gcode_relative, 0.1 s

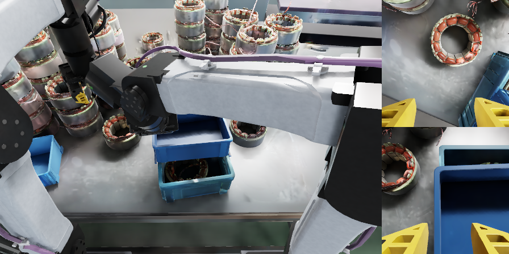R 280 69 189, 62 5 -78, 11 -99 3, 34. L 345 220 222, 12 6 -99, 50 -87 1, 49. Camera -77 -14 556, 68 0 -74, -1 -100 -1

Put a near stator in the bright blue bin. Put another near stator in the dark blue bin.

T1 G91 G1 X7.5 Y-24.7 Z2.1 A0.5 B1.2 C-3.3 S40.9
T2 G91 G1 X-0.6 Y0.0 Z-15.8 A0.6 B0.3 C5.1 S49.2
